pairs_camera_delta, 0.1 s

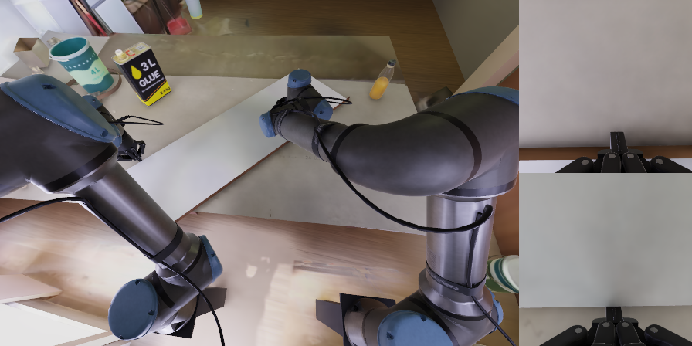R 150 -150 923, 7 49 87, 77 -57 26, 1. L -534 -59 911, 5 49 87, 78 -56 28, 1. Camera 758, -5 -49 -87

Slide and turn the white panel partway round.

R: position x=+0 y=-9 z=+5 rotation rx=+0.0 ry=-0.6 rz=-1.2 grip=-1 | L: position x=+5 y=+6 z=-4 rotation rx=+0.1 ry=-0.6 rz=-1.1 grip=-1
